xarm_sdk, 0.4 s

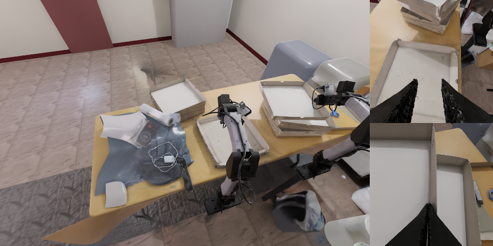R 357 -516 221, 67 -23 -70, -32 -95 1, 3. L 311 111 268, 10 -72 -69, -99 -15 1, 40. Camera -122 567 950, 60 -18 -78, -30 -95 0
right.set_servo_cartesian([356.7, -515.6, 220.9, 179.5, -45.2, -18.5])
right.set_gripper_position(25)
left.set_servo_cartesian([311.5, 111.4, 267.5, 179.2, -46.7, -81.0])
left.set_gripper_position(357)

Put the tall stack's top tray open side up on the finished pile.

right.set_servo_cartesian([324.4, -572.1, 212.5, 180.5, -44.0, -23.3])
right.set_gripper_position(0)
left.set_servo_cartesian([320.3, 116.1, 286.9, 178.7, -49.3, -81.1])
left.set_gripper_position(362)
